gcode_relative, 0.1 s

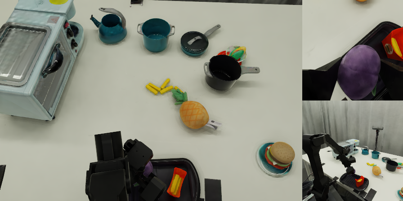R 300 87 83, 44 -14 -89, -37 -93 -3, 62. Camera 149 2 769, 47 15 -87, 30 -95 0

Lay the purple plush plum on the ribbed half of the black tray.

G91 G1 X-8.1 Y-1.4 Z-1.8 A0.1 B0.1 C-0.4 S57.8
